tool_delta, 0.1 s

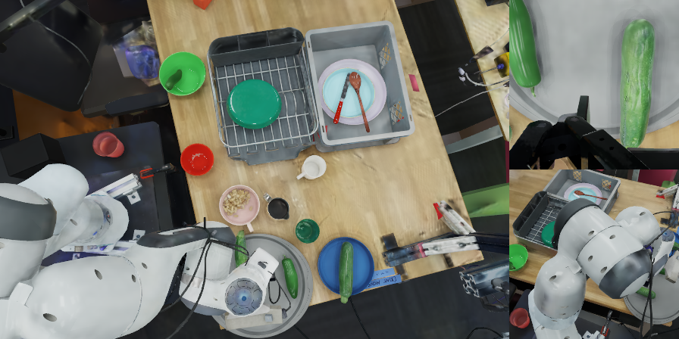R -14 980 -151, 0 100 -4, -99 0 -11, 76. Camera 1114, 0 99 16, 100 0 0

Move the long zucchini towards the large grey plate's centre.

R487520512499496497501
